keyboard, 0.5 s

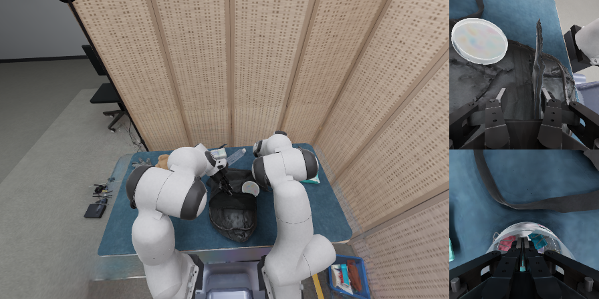R 291 1058 707, 0 100 -4, -99 0 13, 1. L -4 955 488, 53 75 -38, -6 -42 -91, 44. Camera 1091, -3 77 64, 100 3 0

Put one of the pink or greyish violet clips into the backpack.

R> a3 s4 q13 x1
